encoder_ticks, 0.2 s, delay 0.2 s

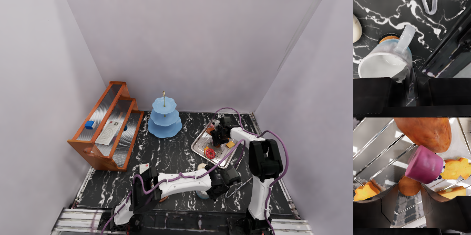R joints 9 122 87 -30 -5 -10, 458 -224 19, 40 14 -91, 34 -94 1, 41. L joints -74 121 102 -54 -3 -14, 123 -127 81, 13 -28 -95, -86 -51 3, 7. Camera -77 50 847, 68 1 -74, 4 -100 2
2155,3433,3034,1705,1996,1938,41,1207,3422,3210,1437,2017,1884,7

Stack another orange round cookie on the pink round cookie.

2156,3444,3027,1702,1996,1939,0,1204,3398,3205,1457,1985,1873,0
